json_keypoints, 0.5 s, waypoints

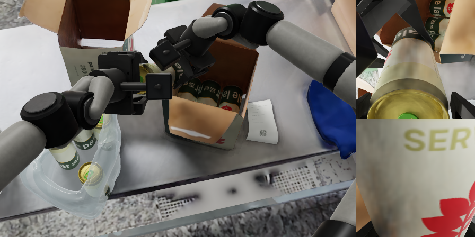R 476 -48 313, -10 54 -84, 87 45 19, 56. L 428 12 390, 42 -56 -71, -79 15 -59, 63. Camera -8 40 1100, 43 -10 -90, -22 -98 0
{"right": {"points": [488.9, -112.6, 413.7, 443.3, -65.0, 306.4, 509.4, -30.5, 320.5]}, "left": {"points": [377.1, 80.1, 475.5, 395.1, 18.9, 365.6, 460.9, 6.1, 415.1]}}

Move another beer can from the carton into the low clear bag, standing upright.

{"right": {"points": [488.1, -112.6, 412.2, 432.8, -70.2, 302.9, 518.3, -25.3, 321.2]}, "left": {"points": [379.1, 80.3, 475.6, 404.9, 18.8, 370.6, 456.2, 8.5, 409.5]}}
